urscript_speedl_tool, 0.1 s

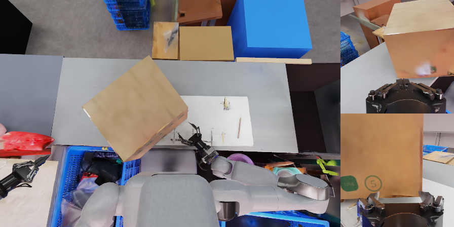R 67 1016 164, -62 31 73, 76 -1 65, 86. L -520 771 5, 49 57 65, 72 15 -68, 0. Camera 1081, -1 97 24, 100 1 0

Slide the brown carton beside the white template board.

speedl(in_tool([0.003, -0.002, 0.018, -0.14, -0.02, -0.01]), a=5) # right
rq_move(1) # right
speedl(in_tool([0.000, 0.000, 0.000, 0.00, 0.00, 0.00]), a=5) # left
rq_move(255) # left
